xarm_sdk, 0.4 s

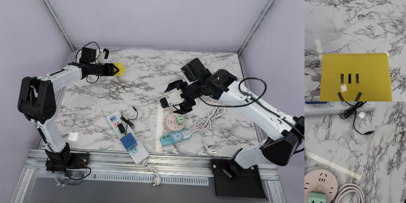R 227 -92 239, 7 57 -82, 85 40 35, 87. L 484 225 111, 52 -51 -68, -27 -86 44, 58. Camera -114 -29 872, 47 3 -88, 4 -100 -1
right.set_servo_cartesian([226.6, -92.0, 239.3, 156.8, -26.9, 126.4])
right.set_gripper_position(783)
left.set_servo_cartesian([484.2, 225.2, 111.2, 147.5, -35.8, 2.7])
left.set_gripper_position(522)

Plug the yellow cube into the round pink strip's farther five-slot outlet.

right.set_servo_cartesian([228.5, -86.0, 229.7, 157.1, -27.8, 126.7])
right.set_gripper_position(781)
left.set_servo_cartesian([456.3, 163.1, 147.0, 133.6, -34.8, 4.0])
left.set_gripper_position(157)
